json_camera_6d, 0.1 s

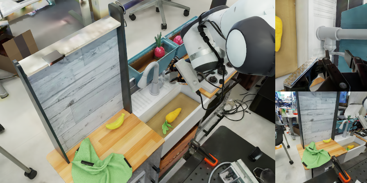R 147 -68 1109, -55 26 79, -58 -81 -13, 35. Camera 910, 0 -65 -76
{"arm": {"position": [0.147, -0.068, 1.109], "rotation": [-0.602, 0.531, -0.597, -0.577, -0.806, -0.135], "gripper": 0.035}}

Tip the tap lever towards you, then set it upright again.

{"arm": {"position": [0.135, -0.094, 1.124], "rotation": [-0.601, 0.576, -0.554, -0.554, -0.800, -0.230], "gripper": 0.034}}
